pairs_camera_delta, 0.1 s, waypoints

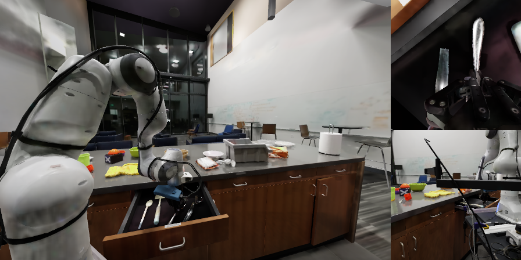R -100 439 651, 2 99 10, -92 -2 39, 8. Camera 409, -1 -99 -11

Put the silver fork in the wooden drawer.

position x=+3 y=+3 z=+8 rotation rx=+0.6 ry=-0.1 rz=+0.4 grip=-8
